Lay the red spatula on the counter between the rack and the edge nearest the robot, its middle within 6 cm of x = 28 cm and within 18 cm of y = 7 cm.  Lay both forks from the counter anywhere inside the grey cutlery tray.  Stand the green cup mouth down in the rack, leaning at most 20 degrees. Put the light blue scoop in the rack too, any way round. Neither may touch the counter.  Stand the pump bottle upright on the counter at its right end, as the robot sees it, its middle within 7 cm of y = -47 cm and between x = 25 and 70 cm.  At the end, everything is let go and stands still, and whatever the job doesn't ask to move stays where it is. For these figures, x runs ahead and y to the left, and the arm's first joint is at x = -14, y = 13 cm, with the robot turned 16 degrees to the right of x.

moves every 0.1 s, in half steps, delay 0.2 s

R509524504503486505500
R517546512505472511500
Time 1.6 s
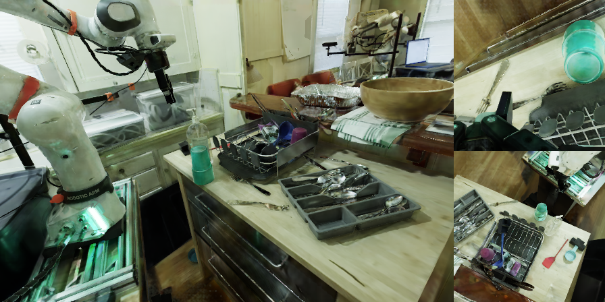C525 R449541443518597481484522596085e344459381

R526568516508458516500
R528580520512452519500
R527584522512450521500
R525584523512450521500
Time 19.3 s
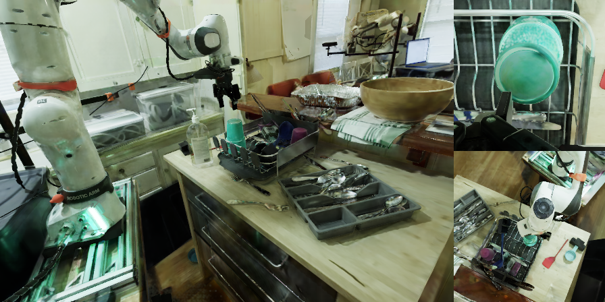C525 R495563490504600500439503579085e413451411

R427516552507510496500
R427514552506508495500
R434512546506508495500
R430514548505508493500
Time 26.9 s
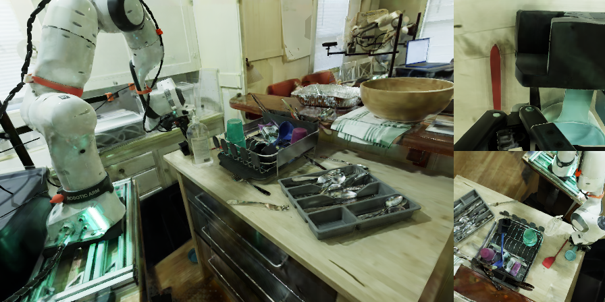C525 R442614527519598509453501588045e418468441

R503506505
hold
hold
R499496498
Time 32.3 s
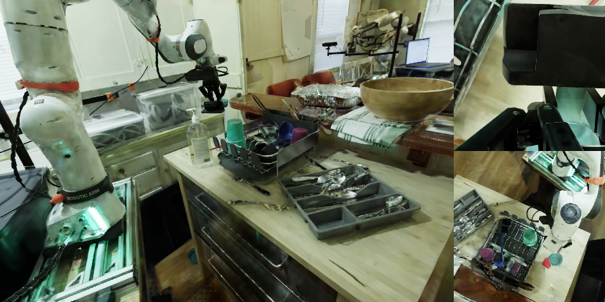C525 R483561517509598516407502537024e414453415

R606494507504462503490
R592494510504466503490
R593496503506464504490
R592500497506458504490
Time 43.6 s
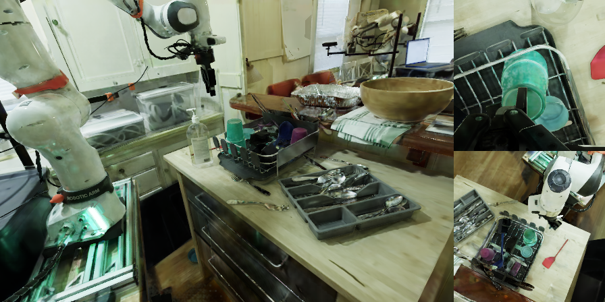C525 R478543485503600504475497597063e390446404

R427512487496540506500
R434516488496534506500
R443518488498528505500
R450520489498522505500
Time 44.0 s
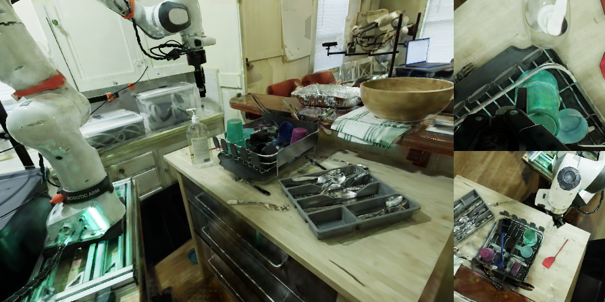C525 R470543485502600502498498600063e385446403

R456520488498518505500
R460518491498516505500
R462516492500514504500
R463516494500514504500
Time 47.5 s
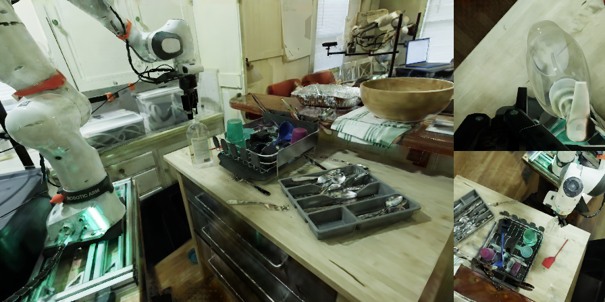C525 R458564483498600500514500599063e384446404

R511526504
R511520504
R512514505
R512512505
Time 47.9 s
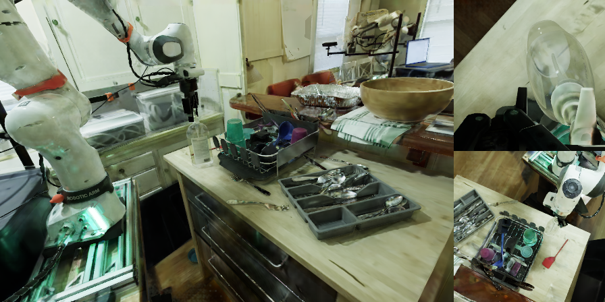C525 R458567483498600500514500599063e385446405

R512510505
R506510504
R504506503
R501504502
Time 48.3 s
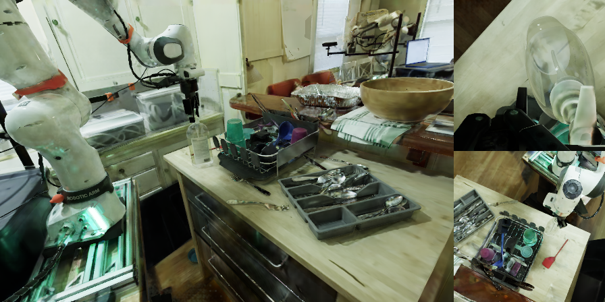C525 R459568483500600500514500599063e387446405

hold
hold
hold
hold
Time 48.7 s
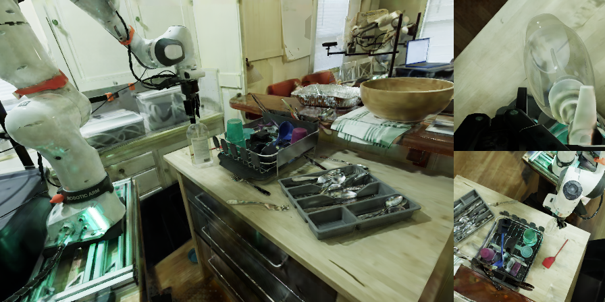C525 R459569483500600500513500599063e388446406

R498498501500498500460
R498498501500500500460
R498498501500500500460
R498498501500500500460
R498498501500500500460
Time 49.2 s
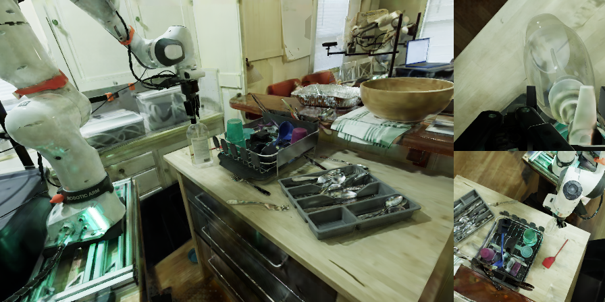C525 R459569483500600500513500599045e388446406

R498498501500500500470
R500498500500500500470
R500498500500500500470
hold
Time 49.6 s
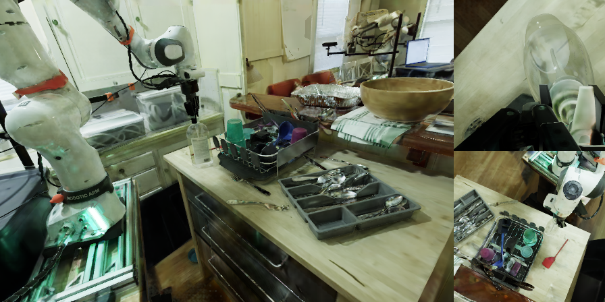C525 R459569483500600500513500599031e387446405

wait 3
R481466485
R462432472
R467412443
R480400419
R503420403
R522444400
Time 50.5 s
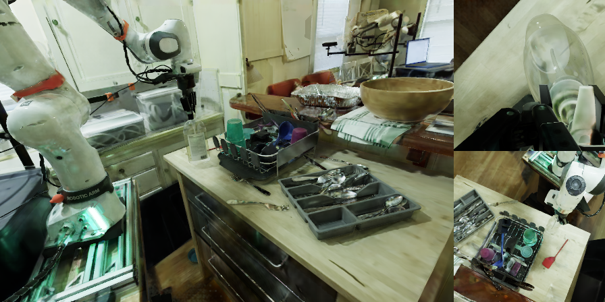C525 R457562480500600499514501599031e380447403

R525468412
R531480418503496505490
R535484418503496505490
R538484423503496505490
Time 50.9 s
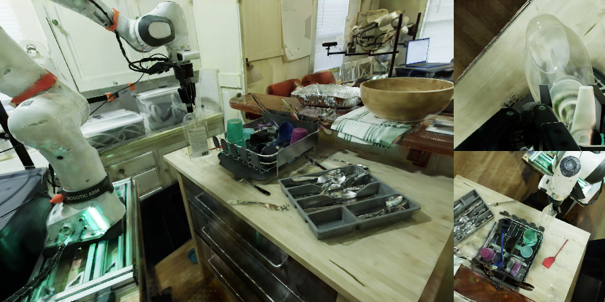C525 R460553468503600499515501599031e369448398

R544484418
R549484415
R546486417
R549488415499500503490
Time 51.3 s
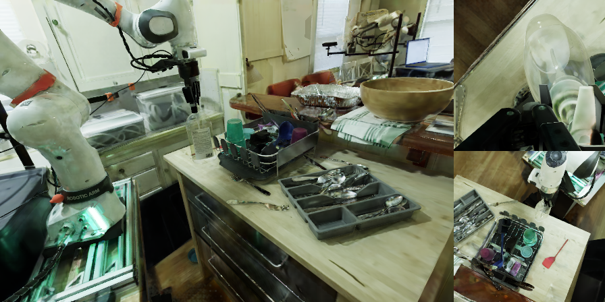C525 R467550457501600501515499599031e368448396

R551490414
R549492420497500504490
R554494420497500504490
R559496421497500504490
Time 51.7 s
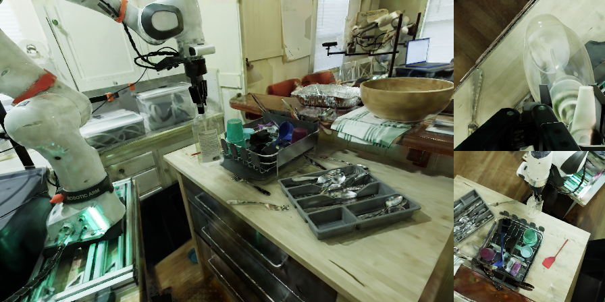C525 R474549446501600501516499599031e369448396

R560496428
R566496427500500504490
R571496427
R569498432502500504490
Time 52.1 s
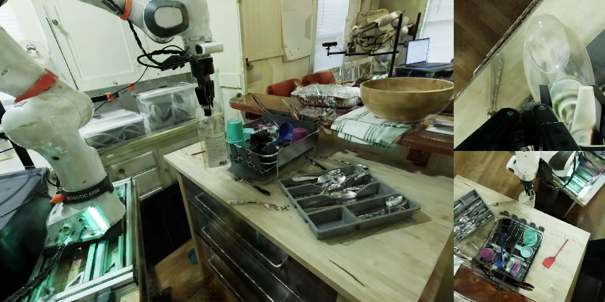C525 R480548436501600500518500598031e371447396

R572498429502500504490
R575500427501500502490
R573500430501500502490
R576500429501500502490
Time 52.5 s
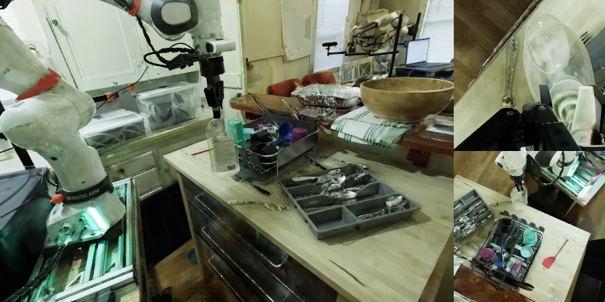C525 R489548424501600500520500598031e377446396

R578500428501500502490
R575500431
R577502426501500502490
R578502423499500503490
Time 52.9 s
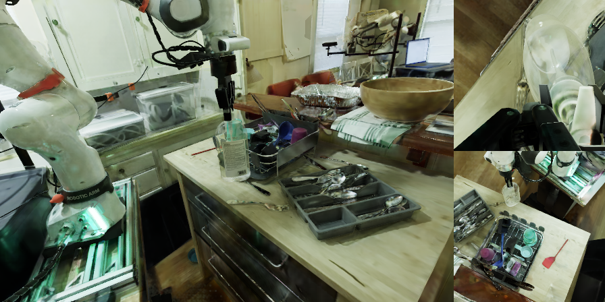C525 R498548415500600500523500597031e384446396

R575502427
R577502426501500502490
R578502423
R574502425501500502490
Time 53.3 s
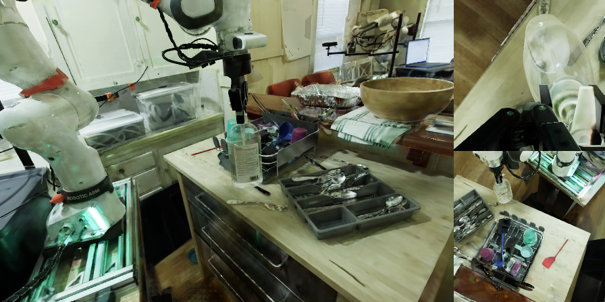C525 R506547405500600500525500597031e391445395

R575502422
R577504421499500503490
R573504426
R573504421500500504490
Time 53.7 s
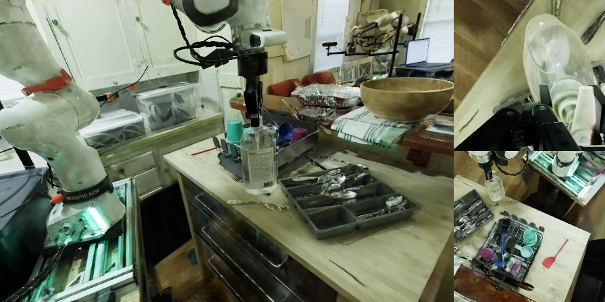C525 R516547395501600500527500596031e399446393

R572504420500500504490
R566502422
R568504421500500504490
R570504421501500506490
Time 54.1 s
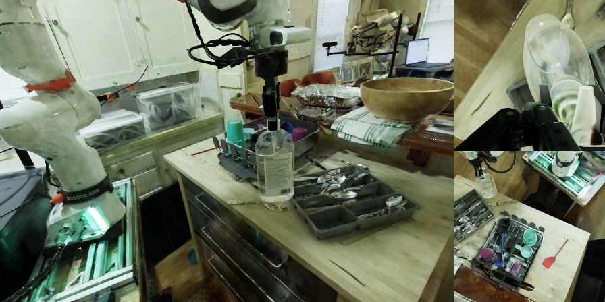C525 R525547385502600500529500596031e408447391

R567504424
R570506421501500506490
R574506421500500504490
R570508425500500504490
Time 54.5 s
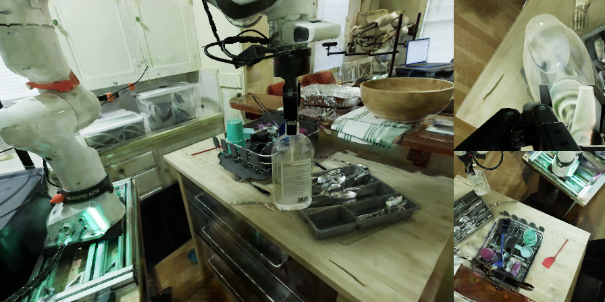C525 R533547375502600500531500595031e416450389

R573508423
R576510424503498505490
R573510428503496505490
R577512426503496505490
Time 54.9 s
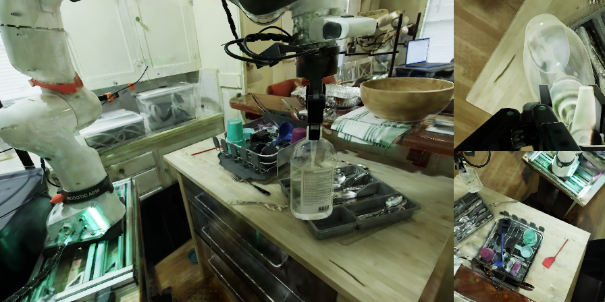C525 R543547365502600499533500594031e425454386

R582514428503496505490
R580514431503496505490
R582518432504496504490
R586520430504494504490
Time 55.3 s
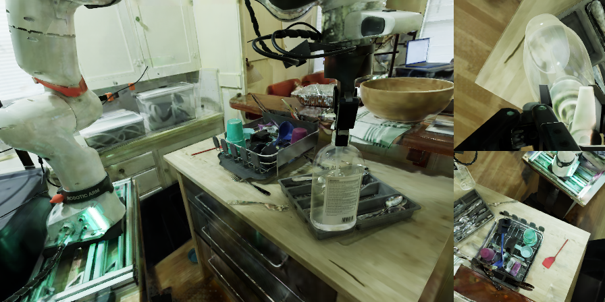C525 R552547356501600499534501594031e435460382

R582522435504494503490
R572546442504496503490
R561566452504496503490
R547574461506496504490
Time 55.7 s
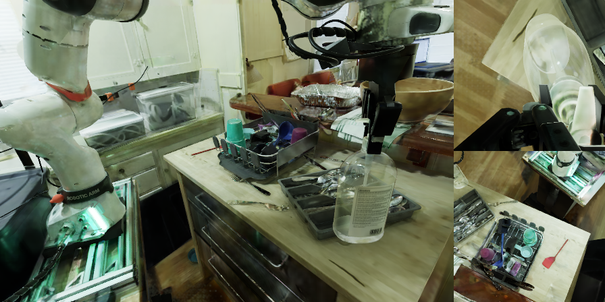C525 R562549348501600498534502594031e445469379

R533574472506496504490
R522564480505496502490
R513552487505496502490
R511542490504494500490
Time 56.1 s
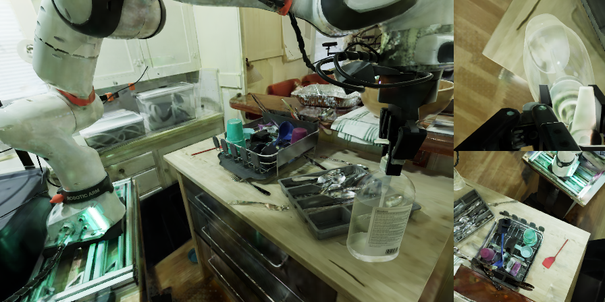C525 R568558343500600498534502594031e452477376

R510534488504494498490
R508526489505496497490
R506526490505496497490
R504528491504496498490
